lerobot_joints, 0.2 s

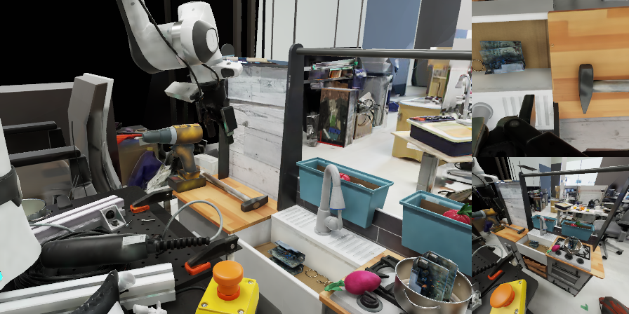R joints 5 19 14 -132 -27 160 42, 530 205 264, 20 1 -98, -2 100 0, 88. Camera 70 -558 512, 53 79 -31, 83 -56 0
{"j1.pos": 5.2, "j2.pos": 19.4, "j3.pos": 14.3, "j4.pos": -132.2, "j5.pos": -26.7, "j6.pos": 160.1, "j7.pos": 41.6, "grip.pos": 98}

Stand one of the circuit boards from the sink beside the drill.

{"j1.pos": 6.8, "j2.pos": 25.9, "j3.pos": 9.0, "j4.pos": -130.2, "j5.pos": -33.1, "j6.pos": 166.6, "j7.pos": 43.8, "grip.pos": 80}
